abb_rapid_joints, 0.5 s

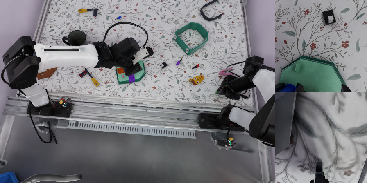R joints -17 67 29 -55 -15 81, 144 -396 26, 3 26 -97, -99 14 1, 10. L joints -61 103 69 -21 -1 2, 219 3 92, 29 -48 -83, -89 -46 -5, 43. Camera -154 -21 854, 31 2 -95, 8 -100 1
T_ROB_R: MoveAbsJ [-16.8,67.1,29.0,-54.7,-14.7,81.2], vmax, fine, tool0;
T_ROB_R: g_MoveTo 10.1;
T_ROB_L: MoveAbsJ [-60.9,103.3,69.0,-21.4,-0.9,2.0], vmax, fine, tool0;
T_ROB_L: g_MoveTo 43.3;

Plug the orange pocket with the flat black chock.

T_ROB_R: g_MoveTo 0.0;
T_ROB_L: MoveAbsJ [-67.7,113.6,75.1,-8.9,-12.9,-13.9], vmax, fine, tool0;
T_ROB_L: g_MoveTo 42.7;
